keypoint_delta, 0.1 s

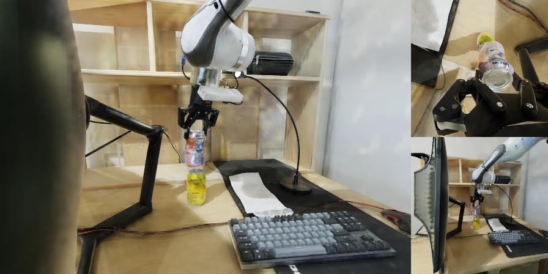R -34 94 578, -18 96 22, -84 -3 -55, 65. Camera 339, 0 16 99, 100 0 0

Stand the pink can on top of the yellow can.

R493506511513498501505503496
